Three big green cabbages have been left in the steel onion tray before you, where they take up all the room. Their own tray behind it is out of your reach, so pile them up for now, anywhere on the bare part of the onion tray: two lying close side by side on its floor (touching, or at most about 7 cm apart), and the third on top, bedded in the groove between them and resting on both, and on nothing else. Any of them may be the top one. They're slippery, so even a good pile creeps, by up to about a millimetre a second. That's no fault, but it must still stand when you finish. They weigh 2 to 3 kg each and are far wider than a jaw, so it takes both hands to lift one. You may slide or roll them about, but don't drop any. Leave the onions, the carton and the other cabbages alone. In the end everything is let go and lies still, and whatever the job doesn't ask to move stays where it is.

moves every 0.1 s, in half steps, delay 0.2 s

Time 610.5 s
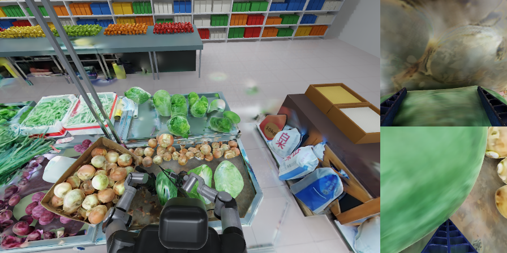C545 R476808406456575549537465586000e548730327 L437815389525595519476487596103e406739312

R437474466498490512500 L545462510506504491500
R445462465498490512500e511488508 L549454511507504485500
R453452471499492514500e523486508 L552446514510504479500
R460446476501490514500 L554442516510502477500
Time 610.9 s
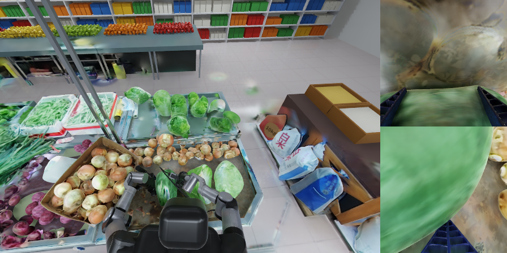C545 R475808404454575548535466587000e550730327 L437814388525595517477489597103e406739311

R464446477501490514500 L552442514510502477500
R466452477500492512500 L551446511510502477500
R466454477499494514500 L543450510510502479500
R459462480502494513500 L536458513509502485500
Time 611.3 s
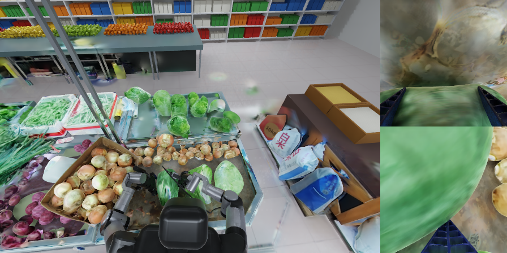C545 R479803403453574547535467588000e556727328 L441809387533592519475489596103e404740309

R454472483502494511500 L532468516506502489500
R452476485500492510500 L530472516506502491500
R452476487500492510500 L529472518506502491500
R451474489502492511500 L531470520508502491500
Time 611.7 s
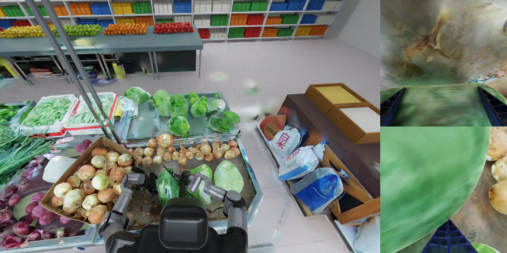C545 R480801402452574547536468588000e559727328 L442806386537591520475489596103e403740307

R453474489504492509500 L531470520508502491500
R453474489504492509500 L531470520508502491500
R452476487502492511500 L531470518508502491500
R452476487502494511500 L531472518508502491500
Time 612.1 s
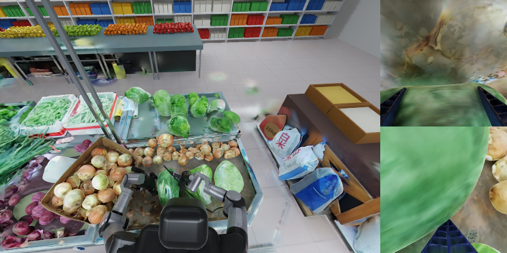C545 R480800402452574547536468588000e559727328 L442806386537591520475489596103e403740307

R452476487502494511500 L531472518508502491500
R452476487502492511500 L529472518508502491500
R452476487500492510500 L529472518507502493500
R452476487502492511500 L531472518507502493500
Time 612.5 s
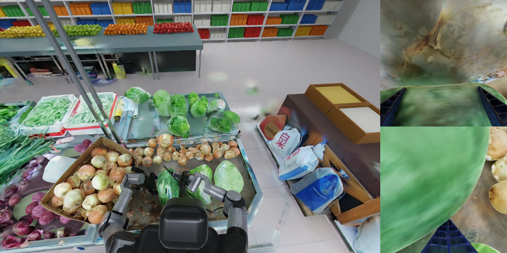C545 R480801402452574547536468587000e559727328 L442806386537591520475489596103e403740307

R451474489502492509500 L531470518508502491500
R452474487502492509500 L531472518508504491500
R452474487502492511500 L529472518508504491500
R452474487502492511500 L529472518506502491500
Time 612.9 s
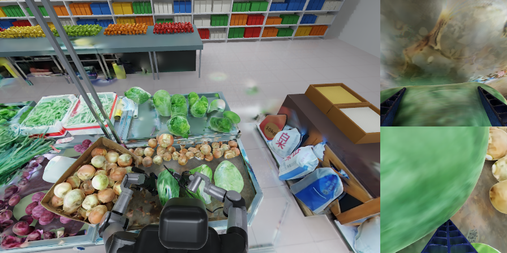C545 R480801402452574547536468588000e559727328 L442806386537591520475489596103e403740307

R452474487502492511500 L531472518506502491500
R452474487502492509500 L531472518506502491500
R452474487502492509500 L531472518508502491500
R452474487502492511500 L531472518508502491500
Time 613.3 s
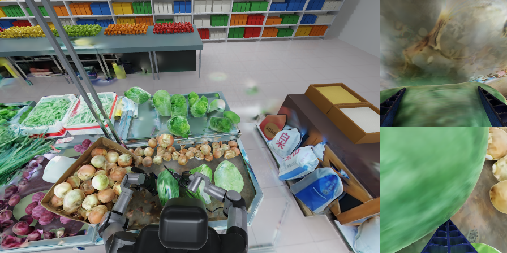C545 R480801402452574547536468588000e560727328 L442806386537591520475489596103e403740307

R454464485504492511500 L539460517508502491500
R459452482504492511500 L548450515508504489500
R466434473502492513500 L561432511508506489500
R473420471501492514500 L572416509508506487500
R481412472501494514500 L575404510510506488500
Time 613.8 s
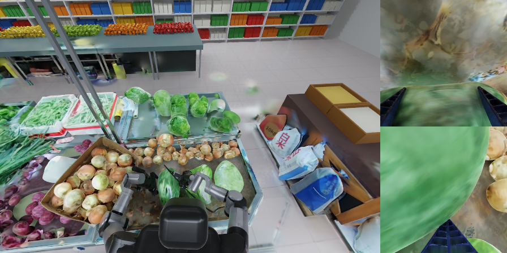C545 R482798401452574547536468587000e563725328 L444804385537591520475489596103e402740307

R485408471502494513500 L576400506510508488500
R489408470502492513500 L578400506510508488500
R493408472502492513500 L580400507508508487500
R498408475502494511500 L584400507508508487500
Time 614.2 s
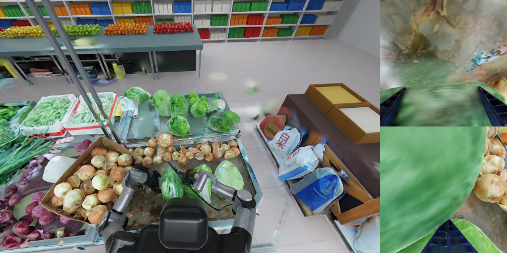C545 R489786399452574548538468587000e573720327 L452792383539590519476490596103e402739309

R502408478502494511500 L586402508510508488500
R512410480502494511500e544474484 L596402510510508488500
R521410484504494511500e545474478 L602402509508510487500
R523426486504494511500 L602414511508510487500
